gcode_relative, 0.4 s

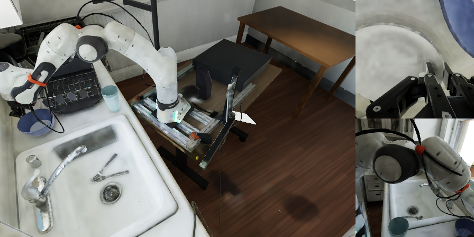R 575 -566 28, 14 -24 -96, 76 64 -5, 17. Camera 596 597 864, -51 -44 -74, -66 75 0

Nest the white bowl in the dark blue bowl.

G91 G1 X0.1 Y-0.7 Z0.4 A-0.2 B-0.1 C0.0 S0.2
